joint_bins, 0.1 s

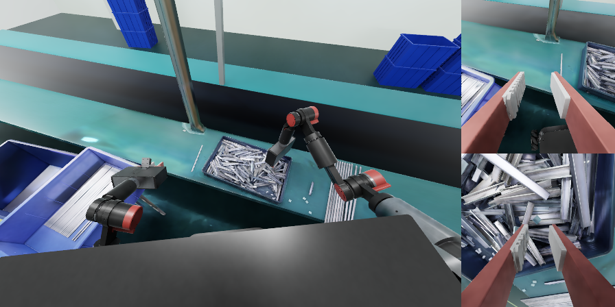R joints 144 -83 -113 -59 24 108 -22, 501 -265 68, -1 0 -100, 62 -78 -1, 24. L joints -71 -101 134 -137 40 77 -15, 469 263 191, 78 -9 -61, -10 -99 1, 30. Torso joints 567. Base. Head -6 54. Camera 106 -7 743, 58 -5 -81, -9 -100 0

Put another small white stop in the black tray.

128 128 128 128 128 128 128 88 128 128 128 128 128 128 128 108 128 128 128 128 128 128
